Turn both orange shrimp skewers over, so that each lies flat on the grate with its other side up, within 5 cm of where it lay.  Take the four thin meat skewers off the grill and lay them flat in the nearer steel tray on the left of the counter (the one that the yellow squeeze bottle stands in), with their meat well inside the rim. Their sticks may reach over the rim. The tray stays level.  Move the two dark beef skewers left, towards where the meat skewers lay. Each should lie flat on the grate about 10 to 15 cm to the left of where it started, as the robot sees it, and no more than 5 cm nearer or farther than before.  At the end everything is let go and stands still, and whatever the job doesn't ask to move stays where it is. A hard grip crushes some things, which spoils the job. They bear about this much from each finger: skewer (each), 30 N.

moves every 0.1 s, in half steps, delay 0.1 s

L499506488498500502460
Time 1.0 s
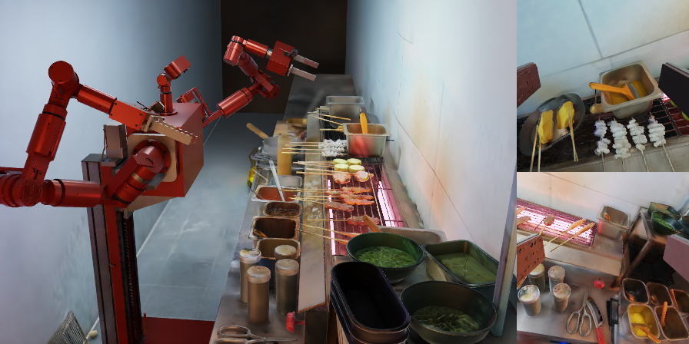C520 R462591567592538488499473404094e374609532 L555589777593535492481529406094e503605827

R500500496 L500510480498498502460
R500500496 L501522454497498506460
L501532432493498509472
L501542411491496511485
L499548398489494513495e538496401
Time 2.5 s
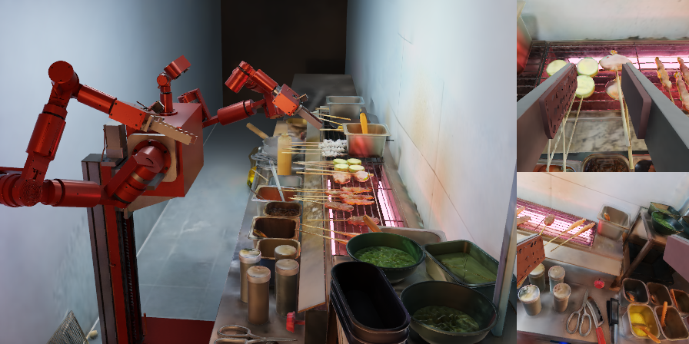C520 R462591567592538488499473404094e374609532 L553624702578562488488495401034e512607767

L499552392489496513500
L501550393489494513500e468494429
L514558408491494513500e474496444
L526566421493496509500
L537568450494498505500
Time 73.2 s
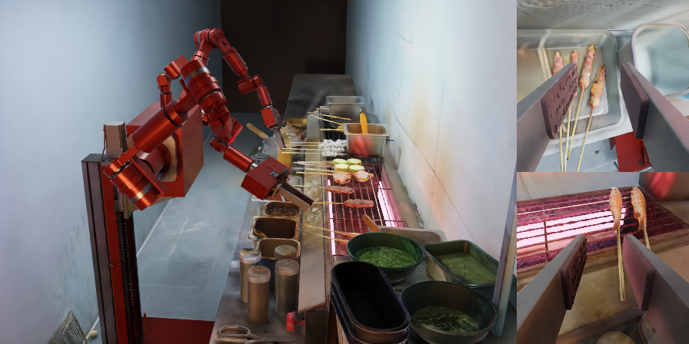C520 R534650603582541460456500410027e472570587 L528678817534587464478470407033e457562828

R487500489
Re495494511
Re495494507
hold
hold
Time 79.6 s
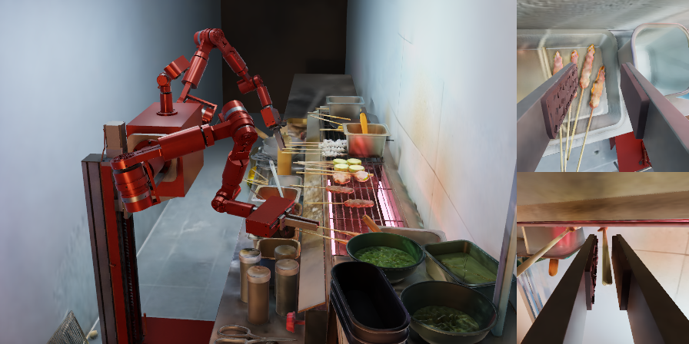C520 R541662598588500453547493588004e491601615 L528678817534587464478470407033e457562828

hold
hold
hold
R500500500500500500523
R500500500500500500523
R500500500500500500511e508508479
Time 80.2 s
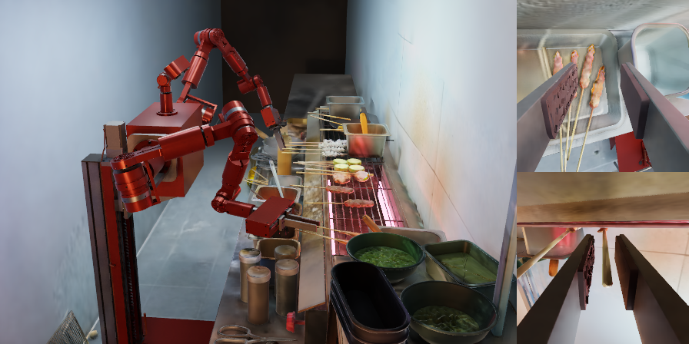C520 R541662598588500453547493588027e492601615 L528678817534587464478470407033e457562828

Re508510479
hold
hold
hold
hold
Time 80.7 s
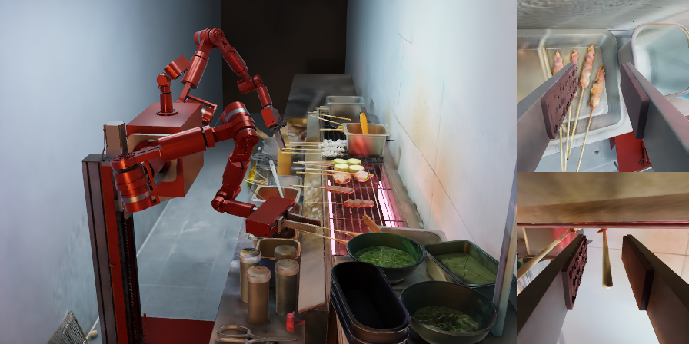C520 R542662598588500453547493588027e492601613 L528678817534587464478470407033e457562828

R496486502
R492474503
R486452503504500498500e492470465
R482434504508502497500e489456453
R492450499525508493500
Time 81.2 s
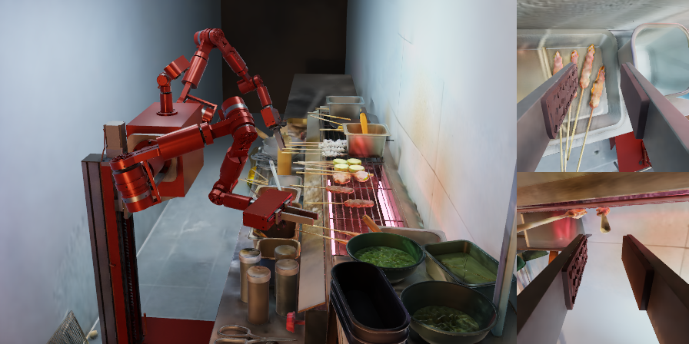C520 R539653599588501453547490588027e491596608 L528678817534587464478470407033e457562828

R504470500543510489500
R510482499553512488500
R512486497557514486500
R513486495559516486500
R514488497559516486500
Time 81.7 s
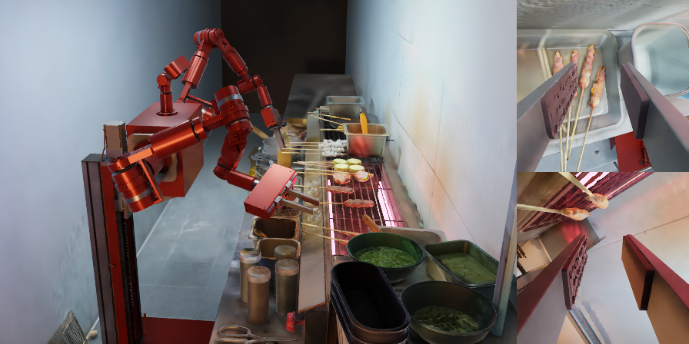C520 R541648599583516447553446566027e487589594 L528678817534587464478470407033e457562828

R514488497559516486500
R514488497559514488500
R514488497559514486500
R514488497559516486500e478486448
R514486497559516486500e474484448
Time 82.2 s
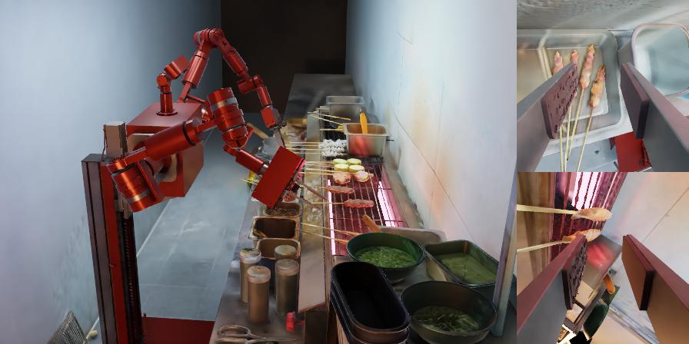C520 R544646599579535450549415518027e484588579 L528678817534587464478470407033e457562828

R514484497559516486500
R508492495557516484500
R501494494556518480500
R491500493552522476500
R483506490549526473500e495500487
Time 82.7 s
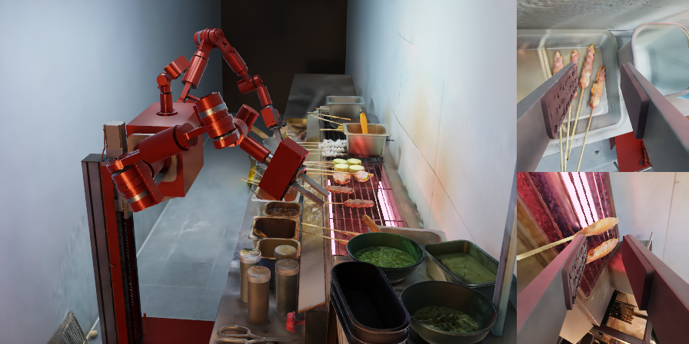C520 R545643598579546458531413462027e480589567 L528678817534587464478470407033e457562828

R481508490547526471500e495496494
R479506490545526471500
R477508490545528471500
R477510490545528471500
R477508490545526469500e507506505
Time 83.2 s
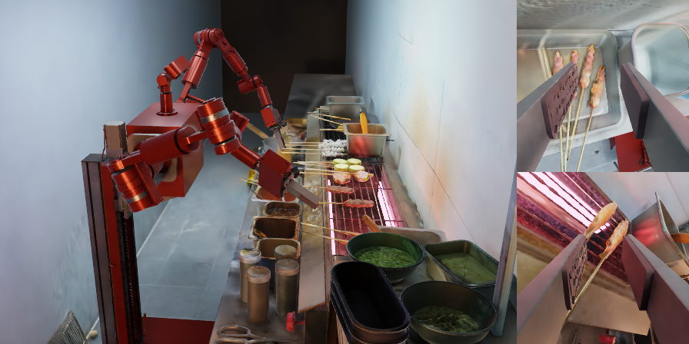C520 R539646596580542457493436423027e481590567 L528678817534587464478470407033e457562828

R477508490545526469500e505500510
R477508492545526471500
R477508492545526471500
R477504492543526471500
R479504490539526474500
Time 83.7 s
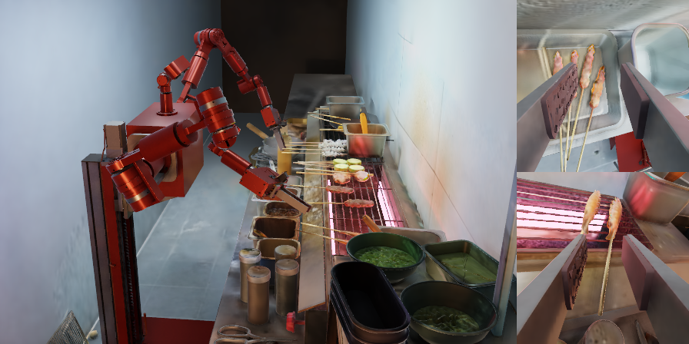C520 R533649594580539454458482411027e479583573 L528678817534587464478470407033e457562828

R485502494528518481500
R492502497517510488500e474456541
R496500498507504493500e482474524
hold
hold
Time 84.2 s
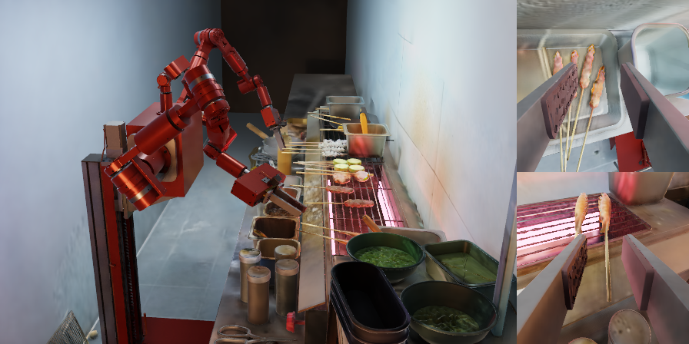C520 R530649593579538452449500414027e475574585 L528678817534587464478470407033e457562828

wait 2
R502502500495500494500
R502508500493500487500
R500518498483500474500e531522636
R500522496474500463500
R506532497474498467500
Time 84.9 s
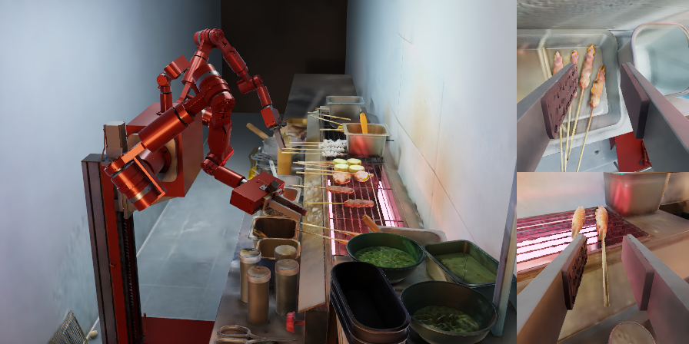C520 R530652592584516448447501415027e480579600 L528678817534587464478470407033e457562828

R512536495481500474500e576638530
R519540490490500485500e556608480
R522542484
R521530488
R515522490e516534464
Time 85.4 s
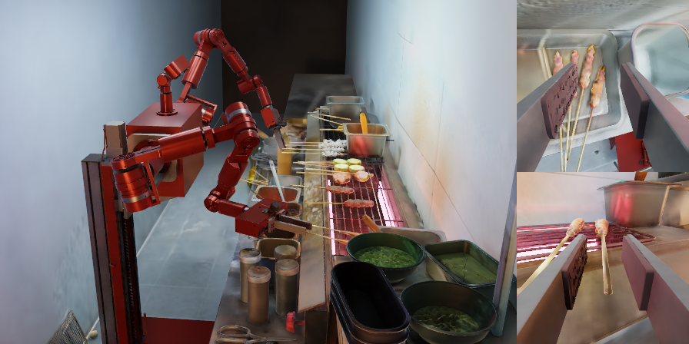C520 R536661589585501448448500415027e493602608 L528678817534587464478470407033e457562828

R508510495e513526466
R502504496
hold
hold
hold
R500500500498500500493
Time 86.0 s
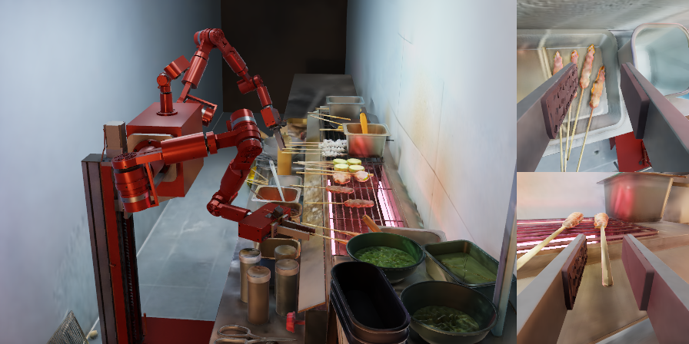C520 R537663588585502448448500415027e495605604 L528678817534587464478470407033e457562828

R500500500500500500493
R500500500500500500487
R500500500500500500488
R500500500500500500491
R500500500500500500493
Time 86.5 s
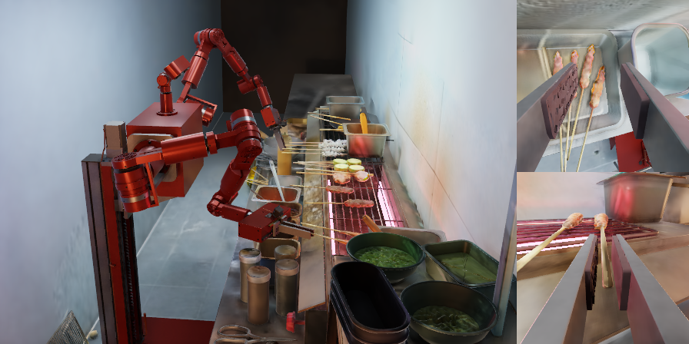C520 R537663588585501448448500415005e495605604 L528678817534587464478470407033e457562828

hold
hold
hold
hold
hold
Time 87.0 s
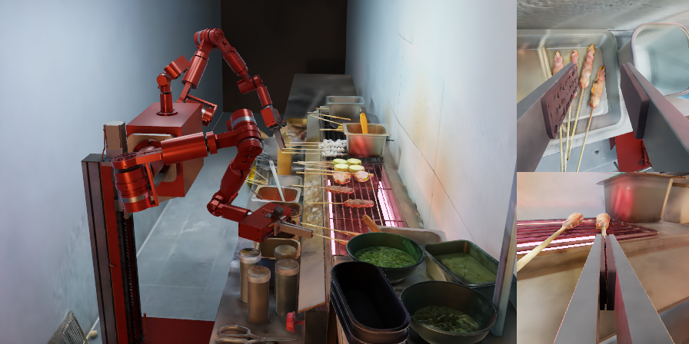C520 R537663588585501448448500415000e494603603 L528678817534587464478470407033e457562828

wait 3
R500494500492500505500
R500490500487500511500
R500476502475498527500e487458473
R502466502464496538500e474432467
R504456498455494545500
R504454498445492552500
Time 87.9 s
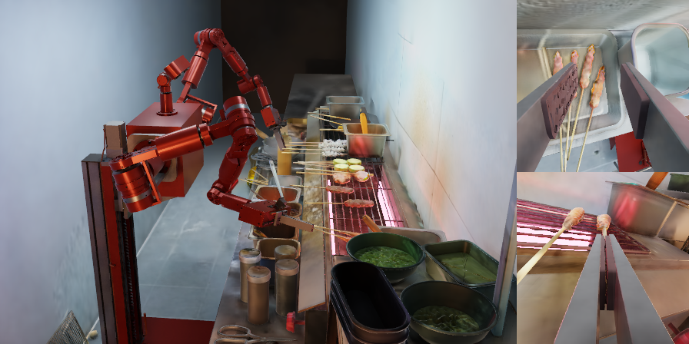C520 R537657589585511449457460419000e488591599 L528678817534587464478470407033e457562828

R504452500443490552500
R504456500441488553500e431414477
R506462497441486549500e440436480
R506470497441484549500
R504480500436482545500
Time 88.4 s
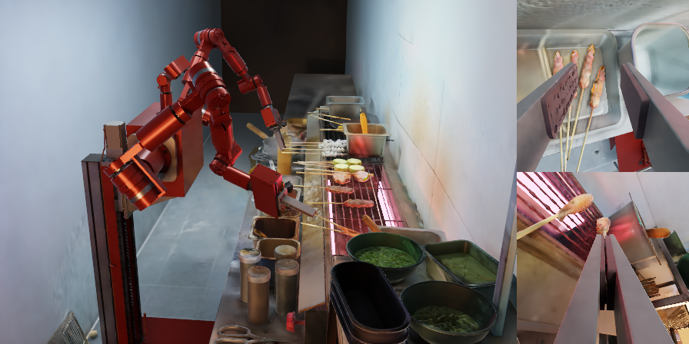C520 R538647589583525450500410456000e473570598 L528678817534587464478470407033e457562828

R502486502436480543500
R500496502434480541500
R498502502434480537500e503504524
R496514504429482534500e523522532
R496522504429482532500
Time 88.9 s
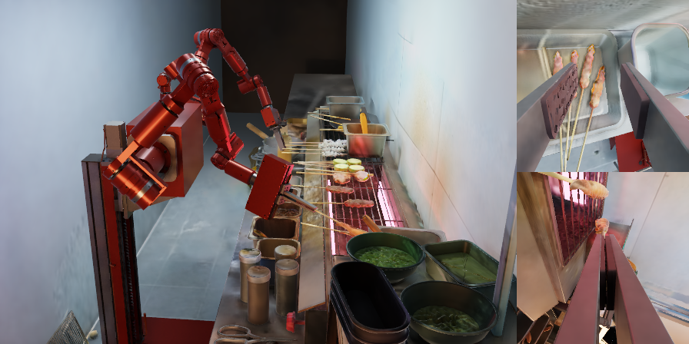C520 R538646589583523449538410522000e469567605 L528678817534587464478470407033e457562828

R497530506427484530500
R497536506425486528500e552564555
R497544506423488528500e565584543
R496548504424492526500
R497546506434494523500
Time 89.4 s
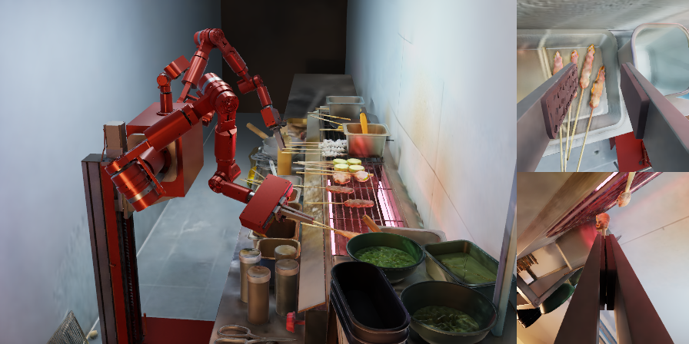C520 R537656590585508448551462577000e481583616 L528678817534587464478470407033e457562828

R496542504446496518500e559596486
R496532502463498512500e540570482
R498520500479500508500
R500508500490500503500
Re505508493
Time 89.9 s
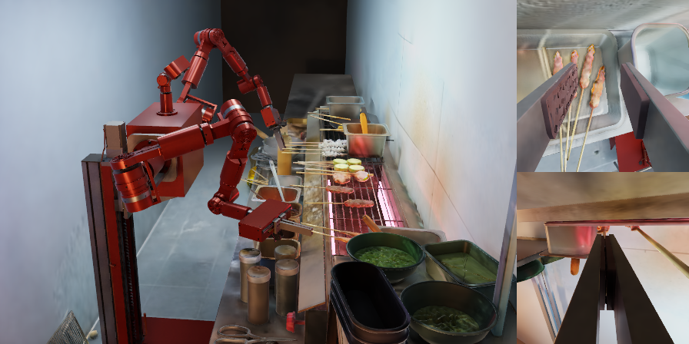C520 R537662590585501448552493585000e491599616 L528678817534587464478470407033e457562828

Re503504490
hold
hold
hold
R500500500500500500527
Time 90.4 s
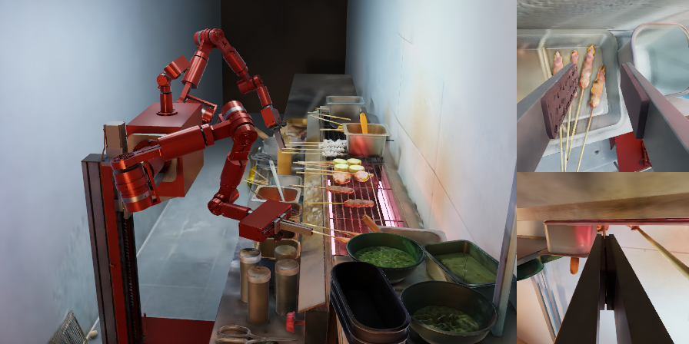C520 R537662590585500448552493585000e491600615 L528678817534587464478470407033e457562828

R500500500500500500527
R500498500500500500513e508506479
Re508506479
hold
hold
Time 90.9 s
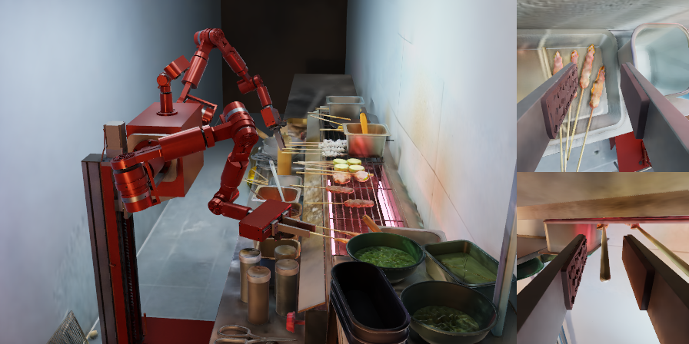C520 R537662590585500448552492585027e492601613 L528678817534587464478470407033e457562828

hold
hold
R496492502
R494482503
R490460503e494474466
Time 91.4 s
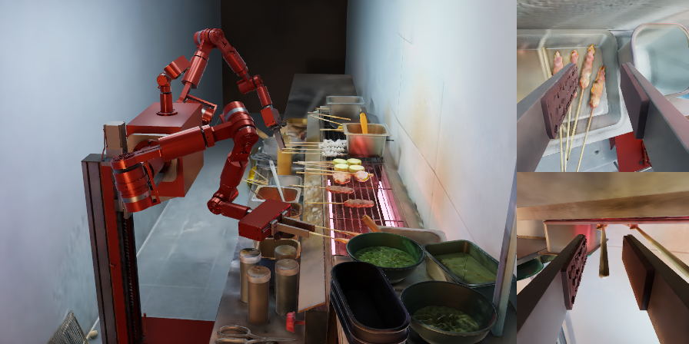C520 R536661591585500448552493585027e491598612 L528678817534587464478470407033e457562828

R484442504e491462457
R486436501
R490434503
R496452502
R498470500e493484469
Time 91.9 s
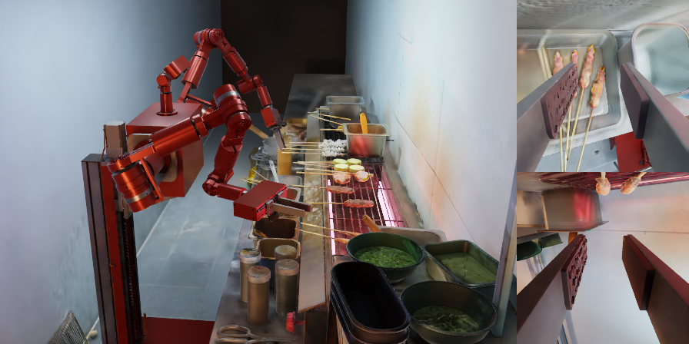C520 R533645592585500448552492585027e487588606 L528678817534587464478470407033e457562828

R500486500e501500474
hold
hold
hold
hold
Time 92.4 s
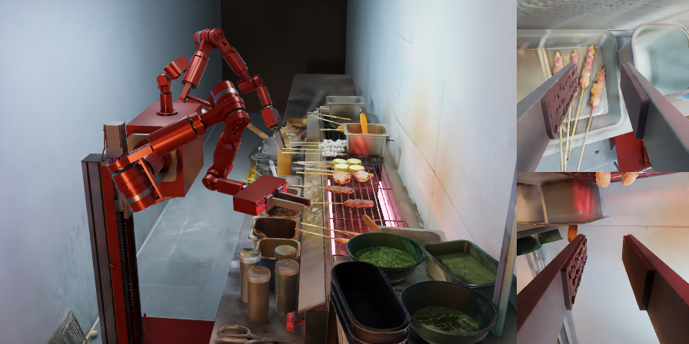C520 R533643591585500448552492585027e486586603 L528678817534587464478470407033e457562828

hold
hold
hold
hold
hold
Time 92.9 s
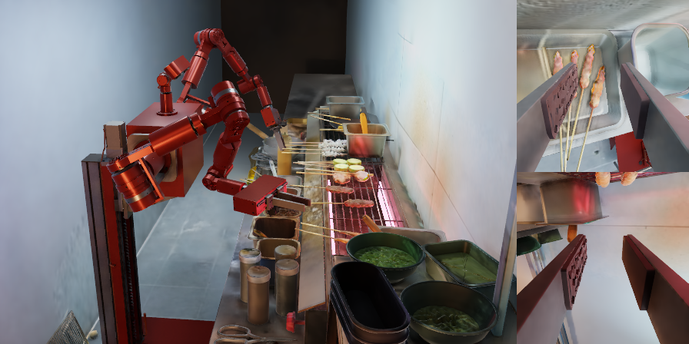C520 R533643591585500448552492585027e486586603 L528678817534587464478470407033e457562828

hold
hold
hold
hold
hold
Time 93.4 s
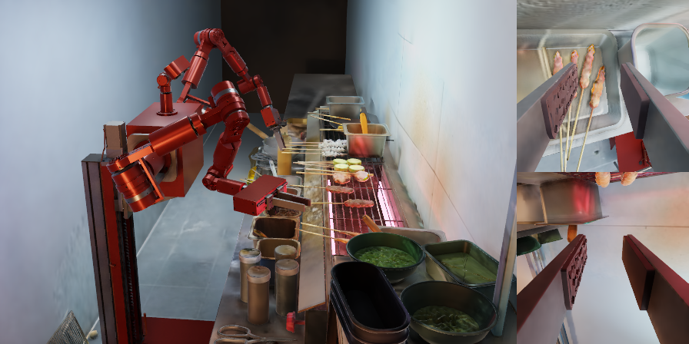C520 R533643591585500448552492585027e486586603 L528678817534587464478470407033e457562828

done
